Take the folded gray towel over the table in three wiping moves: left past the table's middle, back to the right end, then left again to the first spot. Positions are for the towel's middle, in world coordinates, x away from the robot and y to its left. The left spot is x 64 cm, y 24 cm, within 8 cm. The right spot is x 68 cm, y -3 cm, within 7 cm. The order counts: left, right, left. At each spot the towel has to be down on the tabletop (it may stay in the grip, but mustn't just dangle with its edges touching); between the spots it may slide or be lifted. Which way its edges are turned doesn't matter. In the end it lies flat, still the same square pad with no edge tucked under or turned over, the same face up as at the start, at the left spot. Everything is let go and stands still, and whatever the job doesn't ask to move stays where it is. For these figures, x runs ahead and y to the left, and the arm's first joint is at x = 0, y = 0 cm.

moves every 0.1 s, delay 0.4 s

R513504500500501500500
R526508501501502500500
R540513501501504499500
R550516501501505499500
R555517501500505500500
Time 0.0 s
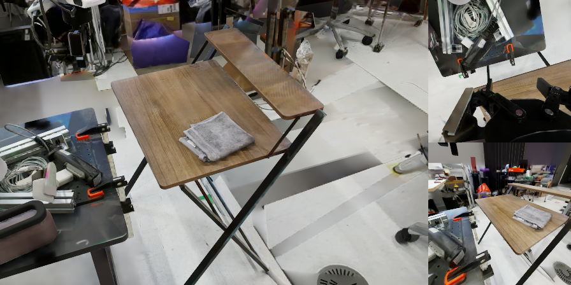C540 R411645511496600493491506599088e320537453

R547514502500504500500
R547515503500503500500
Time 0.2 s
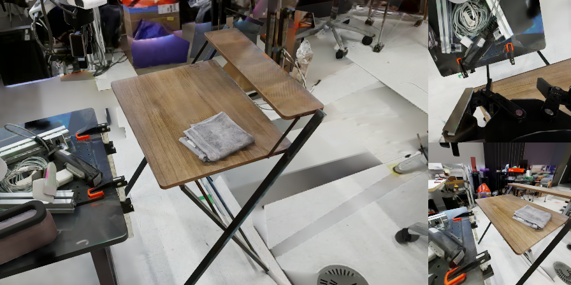C540 R414647511497600495493505600088e323536455

R549515504500504500500
R553516503500504499500
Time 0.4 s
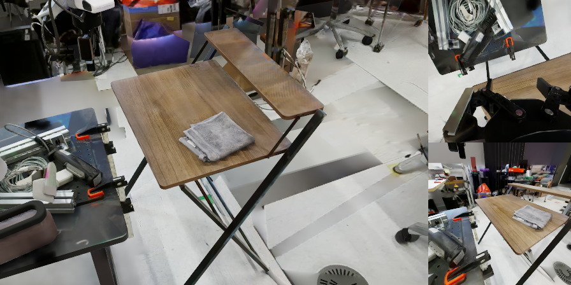C540 R421649511497600495495504600088e328535457

R546513503499504499500
R547515503499504499500
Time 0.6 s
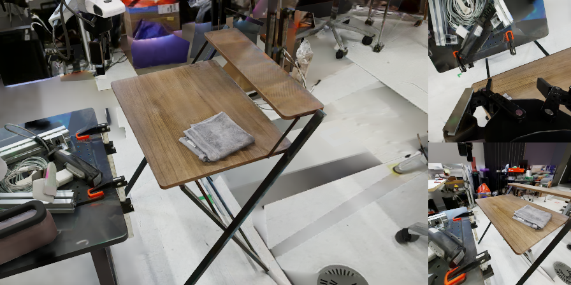C540 R426652511497600496497504600088e334535459

R548516503500505499500
R552518503500505499500
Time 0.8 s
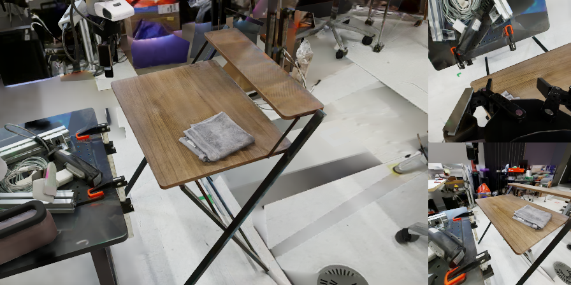C540 R432653511497600496498503600088e341534461

R545515502500505499500
R547517502500505499500
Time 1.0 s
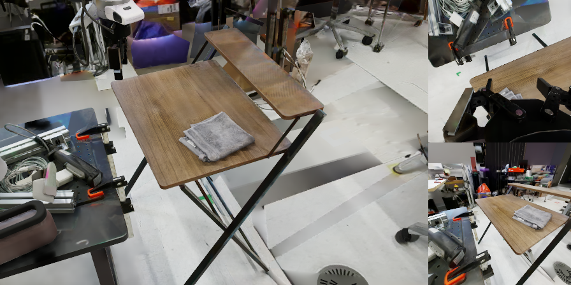C540 R438656511497600496500504600088e347534463

R548518502500505498500
R552520502500505498500
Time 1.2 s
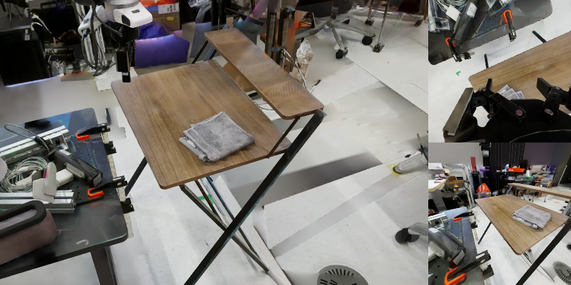C540 R444658512497600497502503600088e353535464

R545517502500505498500
R546519502500505499500
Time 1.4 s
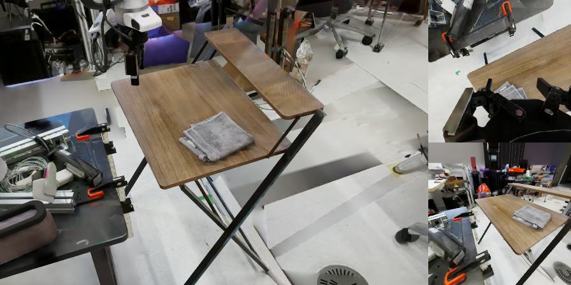C540 R449660512497600497504503600088e358536465

R548520502500505499500
R552522502500505498500
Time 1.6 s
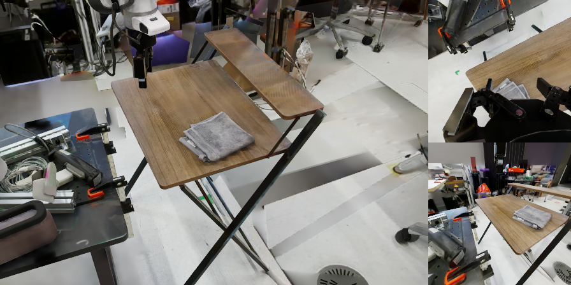C540 R455663512497600498506502600088e364538466

R545519502500505498500
R545521502500505498500
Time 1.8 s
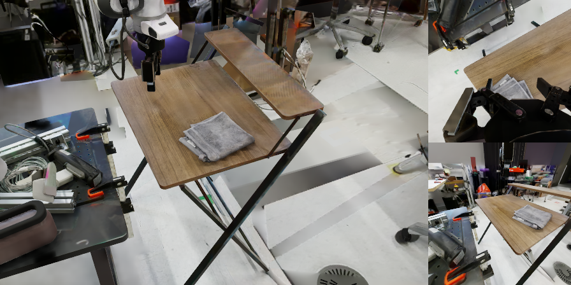C540 R460666512497600498508502600088e369540467

R546523502500505498500
R550524502500505498500
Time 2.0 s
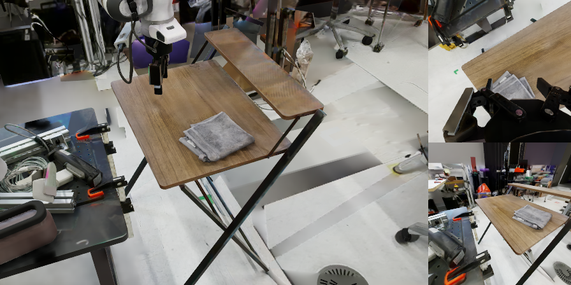C540 R466668512497600499510501599088e375542468

R544521501500504498500
R544524501500505498500
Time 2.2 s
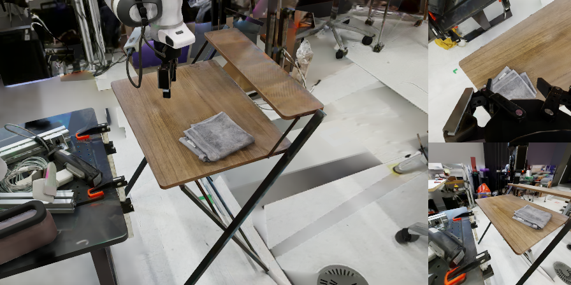C540 R471671512497600499512501599088e380544469

R545526501500505498500
R547527501500505498500
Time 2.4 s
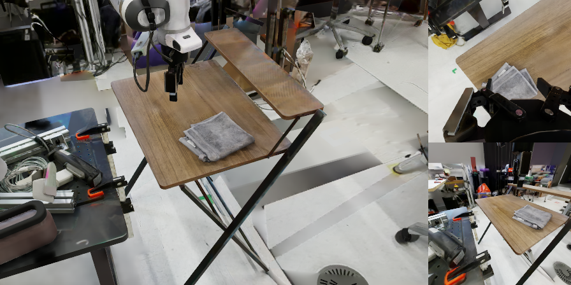C540 R476674512498600500514501599088e385547469

R542524501499504498500
R539523501499503498500
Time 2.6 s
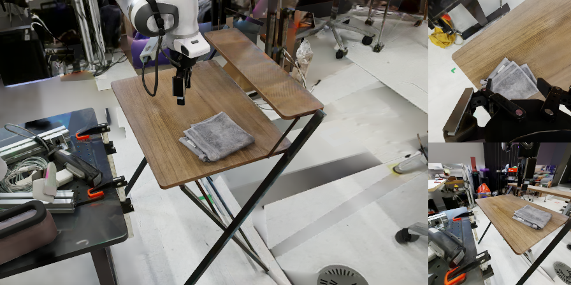C540 R481678512498600500516500599088e389551470

R534521501499502498500
R531518501
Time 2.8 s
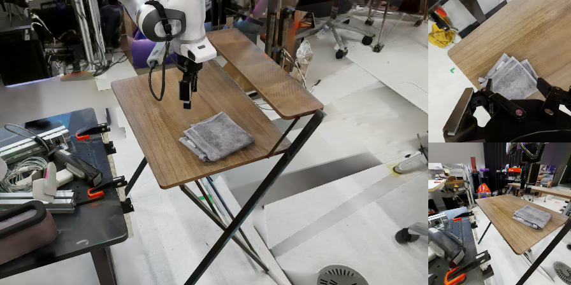C540 R486681513498600501518500598088e394554471

R527515501
R524512500
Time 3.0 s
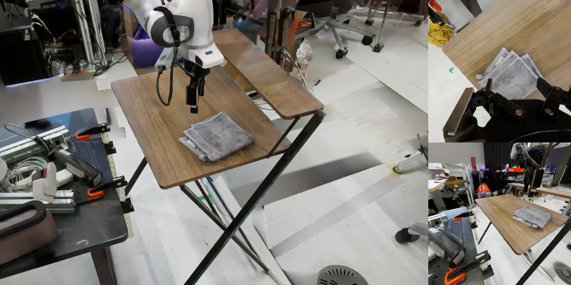C540 R490685512498600501519500598088e398558472

R521510500
R519508499
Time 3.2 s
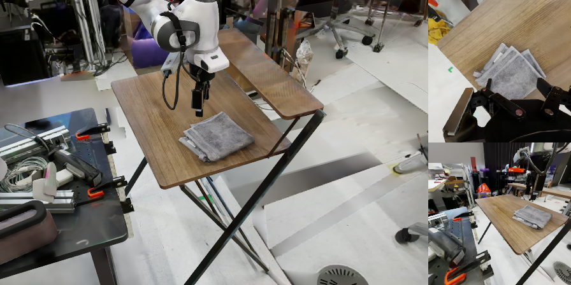C540 R494688513498600501519499598088e401561472

R517507499
R516506498
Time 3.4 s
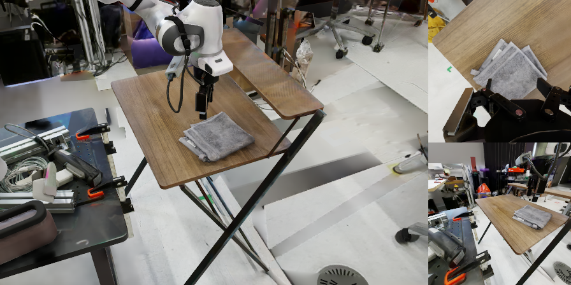C540 R496690513498600501520499598088e403563473

R516506498
R514505498
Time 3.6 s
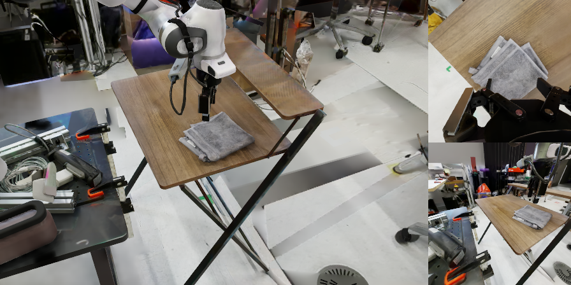C540 R498692513498600501520499598088e404565473

R512503498
R509501497
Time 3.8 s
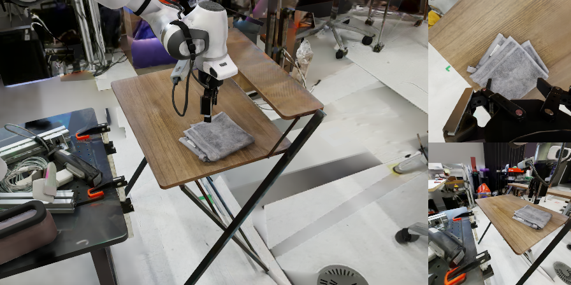C540 R499693513499600501520499598088e405566473

R508500497
R507499497
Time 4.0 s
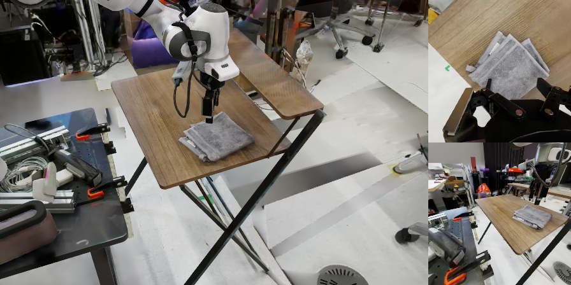C540 R500694513499600502520499598088e406568473

R507499497
R505499497
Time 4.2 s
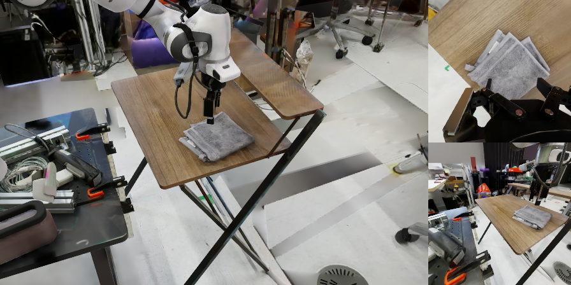C540 R501694514499600502520499598088e406568473

R503500498
hold
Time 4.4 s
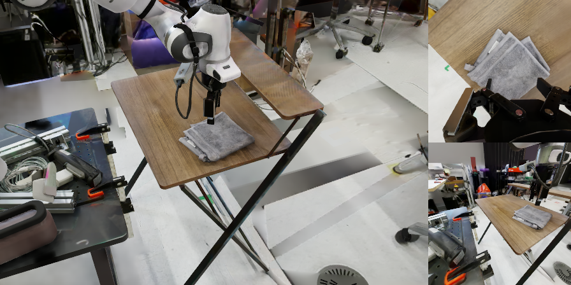C540 R501694513499600501520499598088e406568473

hold
hold
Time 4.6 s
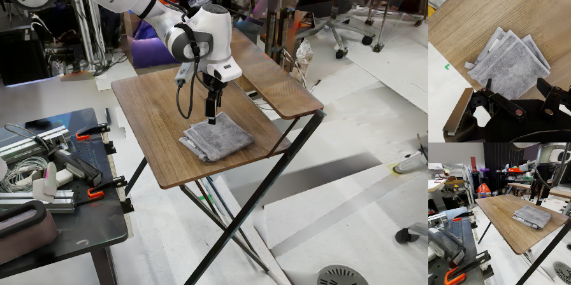C540 R502694513500600501520499598088e407569473

hold
hold
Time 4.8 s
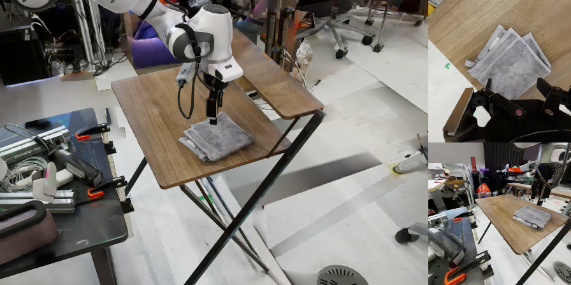C540 R503694513500600500520500598088e407569473

hold
hold
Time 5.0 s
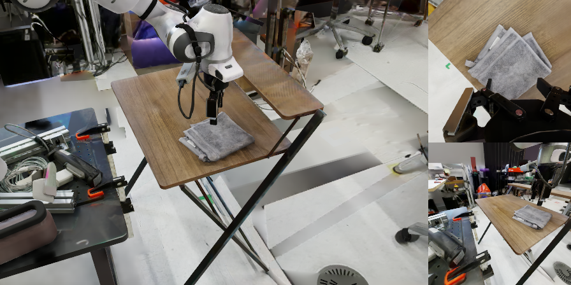C540 R503694513500600500520500598088e407569473

hold
R502513496
